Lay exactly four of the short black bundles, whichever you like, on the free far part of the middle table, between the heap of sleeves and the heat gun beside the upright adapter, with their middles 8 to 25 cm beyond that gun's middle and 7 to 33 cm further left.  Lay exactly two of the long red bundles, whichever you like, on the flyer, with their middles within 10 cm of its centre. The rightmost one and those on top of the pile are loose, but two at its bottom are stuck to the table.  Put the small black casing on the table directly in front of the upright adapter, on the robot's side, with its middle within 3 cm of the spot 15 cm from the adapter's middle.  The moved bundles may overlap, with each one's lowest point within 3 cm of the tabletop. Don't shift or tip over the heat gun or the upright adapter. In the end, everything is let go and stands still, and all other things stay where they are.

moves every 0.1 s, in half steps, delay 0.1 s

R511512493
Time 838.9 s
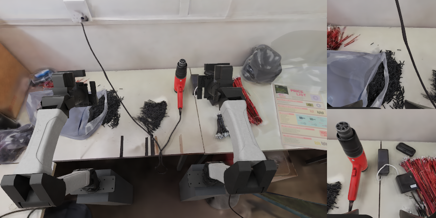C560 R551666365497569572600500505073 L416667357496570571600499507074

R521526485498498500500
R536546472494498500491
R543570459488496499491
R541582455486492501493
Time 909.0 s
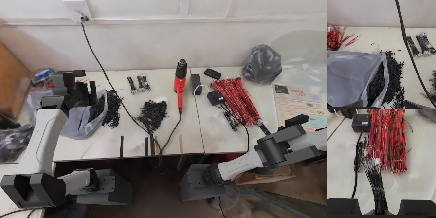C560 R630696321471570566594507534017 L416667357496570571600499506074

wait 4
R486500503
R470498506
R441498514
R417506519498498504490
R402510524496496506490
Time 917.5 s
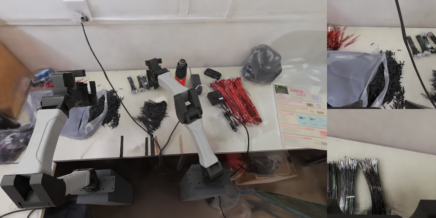C560 R489718419487578561598499522044 L416667357496570571600499506074

hold
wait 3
R502476496
R502456496504498500500
R500430496508498503500
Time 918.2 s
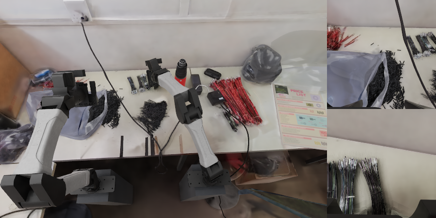C560 R489718418487578561598499522044 L416667357496570571600499506074

R500406500512498503500
R498386496516498505500
R499376490518500505500
R500398464516500503500
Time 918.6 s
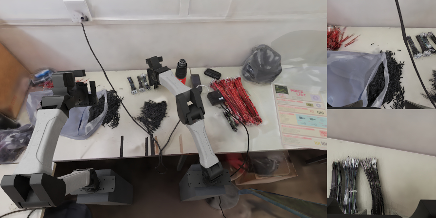C560 R490711416487578562598499522044 L416667357496570571600499506074

R498424444512500503500
R497450426508498501500
R495462422
R505462422506498502500
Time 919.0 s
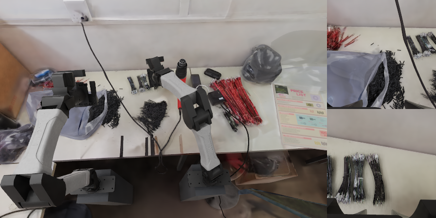C560 R491703405486576564597498522044 L416667357496570571600499506074

R513456429508500505500
R522452433508498505500
R526452436510498505500
R530454438508496505500
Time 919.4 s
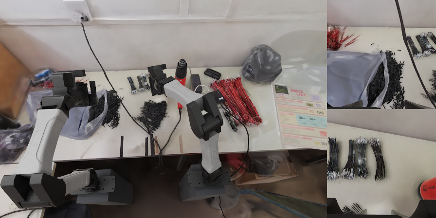C560 R495701391486576564597498523044 L416667357496570571600499506074

R532458436508494505500
R536460440508492505500
R538462442508490505500
R540464444506488502500
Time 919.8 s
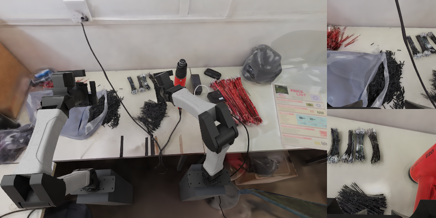C560 R503698379485575565597499524044 L416667357496570571600499506074

R544464447506486502500
R551466453506486504500
R557468456506488504500
R559472460506488504500
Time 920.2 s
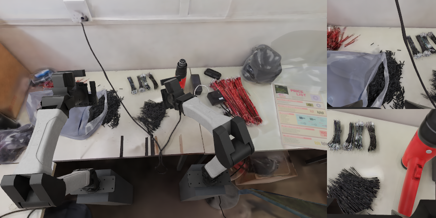C560 R511695368482574565596499527044 L416667357496570571600499506074

R561474462504488504500
R566476468504488504500
R568478474504488504500
R569482481502488506500
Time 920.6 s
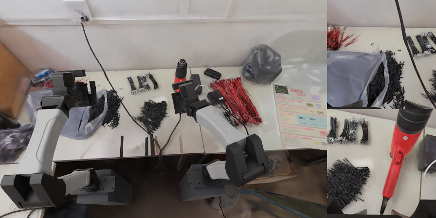C560 R524692362480573565596501528044 L416667357496570571600499506074

R569484485502486506500
R569486493502486506500
R568486497504486506500
R568486504504486506500
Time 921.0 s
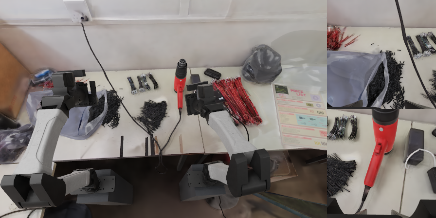C560 R538692359479573565596504527044 L416667357496570571600499506074

R568486506504488506500
R567486512506488506500
R567484518506488506500
R569484523506488506500
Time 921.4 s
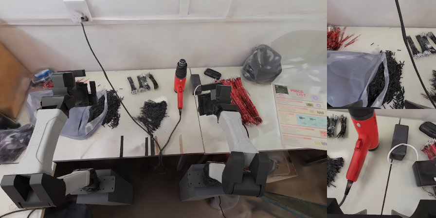C560 R552692359478573564596507525044 L416667357496570571600499506074

R570478531508488507500
R574468539512488505500
R575468541512488505500
R579470541512488503500
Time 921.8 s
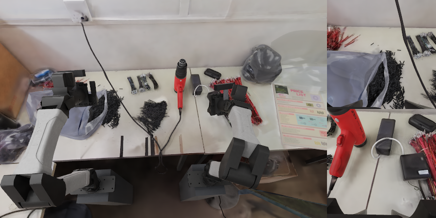C560 R565694359475574562596512524044 L416667357496570571600499506074

R581472541512490503500
R583474544512490501500
R583474544512490501500
R585476544512492501500
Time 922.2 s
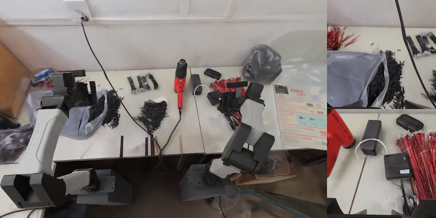C560 R578694362472574562596516523044 L416667357496570571600499506074

R587478544512492501500
R589480544512494501500
R591480544512494499500
R591482544512494499500
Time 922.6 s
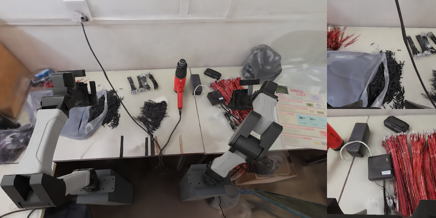C560 R592695366470573562595520523044 L416667357496570571600499506074

R593484542512496499500
R593486542510496499505
R594486540510496499505
R590486540510496499500
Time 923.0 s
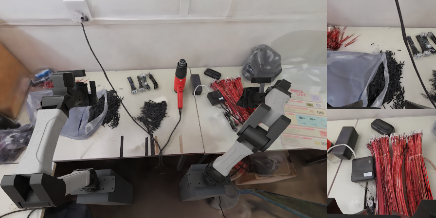C560 R605695370469572562595522522047 L416667357496570571600499506074

R582486537510496499500
R570488533510496497500
R548488527510496497500
R541488523510496497500
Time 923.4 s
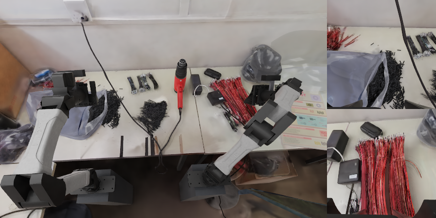C560 R616695373469571563595523521048 L416667357496570571600499506074

R539488521508496499500
R541490521508498499500
R539492519508498497500
R535492518506498496500
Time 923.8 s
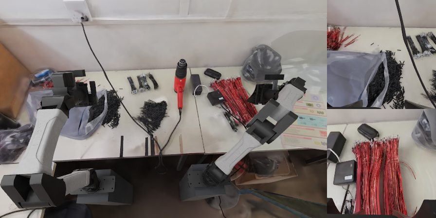C560 R620695375468571563595524522048 L416667357496570571600499506074

R533492518506498496500
R535492518508498497500
R535492516506498498500
R529492514506498498500
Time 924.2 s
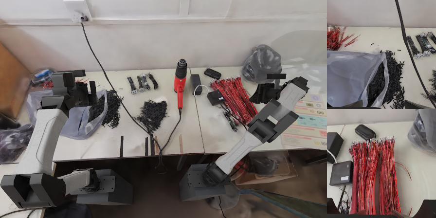C560 R623695376468571563595524521048 L416667357496570571600499506074

R523492514508498497500
R517492511508498497500
R515492511506498496500
R515492511506498496500
R515492511506498496500
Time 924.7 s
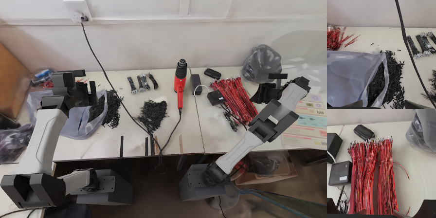C560 R624695376468570563595524521048 L416667357496570571600499506074

R515494509506498498500
R510496507
R504500502
hold
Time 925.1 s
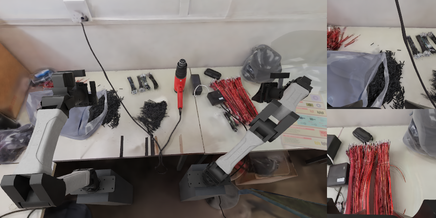C560 R626695377468569565595522523048 L416667357496570571600499506074

hold
hold
hold
R495512514
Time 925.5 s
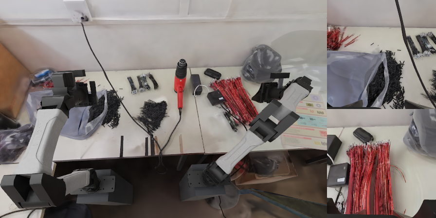C560 R626695377468569565595523523048 L416667357496570571600499506074

R490524525
R486538537
R477550541
R472544526494500506500
R471552516491500507500
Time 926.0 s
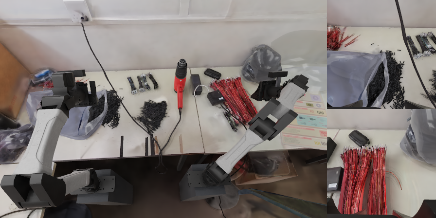C560 R627698384469567568595519524048 L416667357496570571600499506074

R477556511492502505500
R479560509492502505500
R478550503489502507500
R478548499490502505500
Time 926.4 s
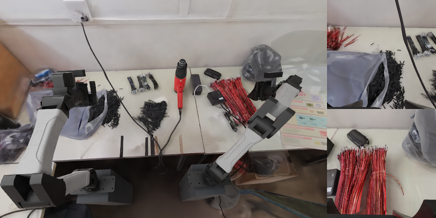C560 R626703387469567568595519525048 L416667357496570571600499506074

R484542497490502503500
R484542495490502503500
R484544495492502503500
R484544495492502503500
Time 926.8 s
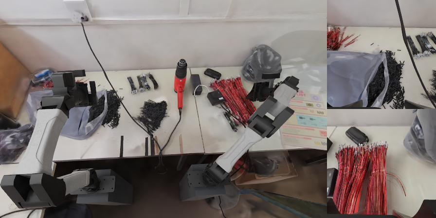C560 R625706388468567567595520525048 L416667357496570571600499506074

R482544495490502505500
R482542495490502503500
R482536495492502503500
R482530493492502503500
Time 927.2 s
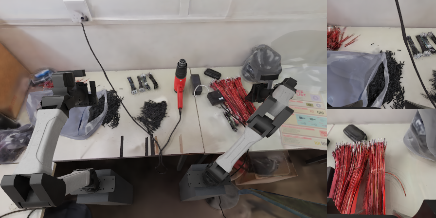C560 R625709388468567567595520525048 L416667357496570571600499506074

R482526493492502503500
R484524493492502503500
R484524493492502503500
R486518495494502504500
